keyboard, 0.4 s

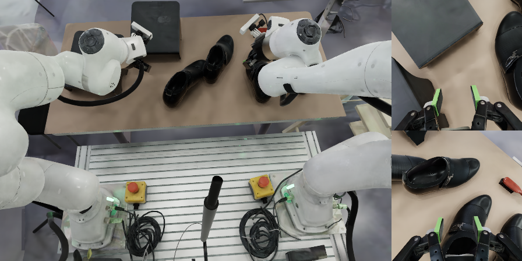R 208 788 688, -23 84 49, 71 -20 68, 53. L -221 813 677, 16 86 49, 88 11 -46, 52. Camera 933, -1 90 43, 100 1 0

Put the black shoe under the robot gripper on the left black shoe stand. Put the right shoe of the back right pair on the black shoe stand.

R> d40 r6 s6 k3 e4 j2 x16 L> d52 r11 w15 k2 q2 j1 x16
